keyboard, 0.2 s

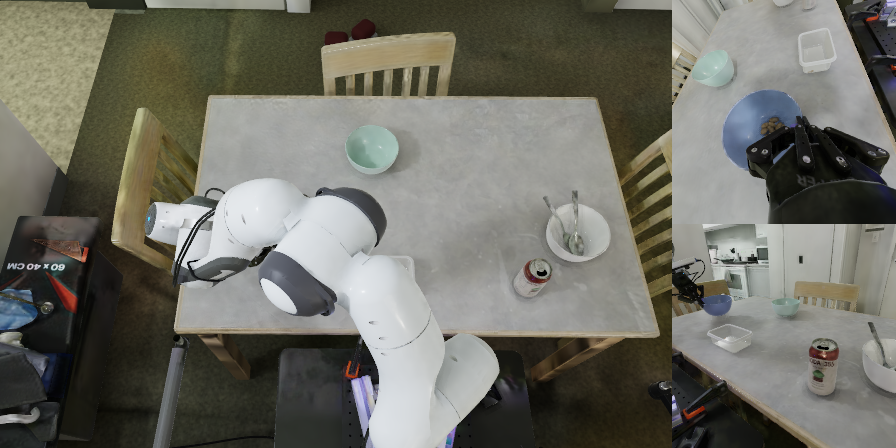R -151 1234 561, 69 70 15, -1 22 -98, 6. Camera 1333, 0 89 45, 100 1 0

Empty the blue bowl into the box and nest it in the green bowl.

> f1 x6
